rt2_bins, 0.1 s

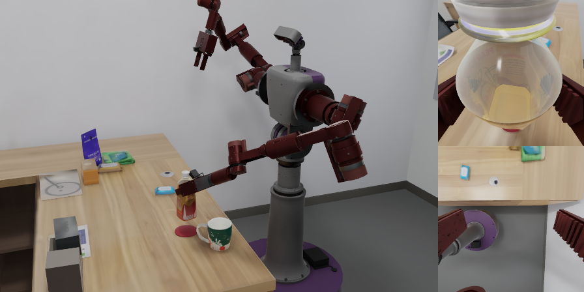R 262 -478 500, 30 -1 -95, -2 -100 0, 92. L 535 193 178, 37 -78 -51, -91 -42 -3, 63. Camera 948 1676 906, -32 -88 -34, -94 34 0

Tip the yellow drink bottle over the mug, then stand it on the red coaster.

0 128 128 128 128 128 128 0 129 128 128 128 130 131 122
